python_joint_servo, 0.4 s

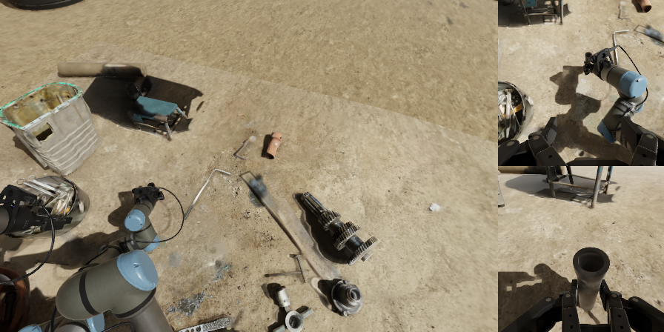R joints -43 -133 -101 13 78 11, 675 232 85, 69 39 -61, 50 -87 0, 35. L joints -46 -53 -111 -85 72 41, 373 266 428, 48 0 -88, -1 -100 -1, 87. Camera 328 -442 1171, 52 21 -83, 37 -93 0
right.servo_j([-0.750, -2.316, -1.766, 0.233, 1.353, 0.190])
right.gripper.move(0.035)
left.servo_j([-0.808, -0.932, -1.936, -1.479, 1.260, 0.715])
left.gripper.move(0.087)

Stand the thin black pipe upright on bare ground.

right.servo_j([-0.750, -2.328, -1.765, 0.241, 1.353, 0.191])
right.gripper.move(0.001)
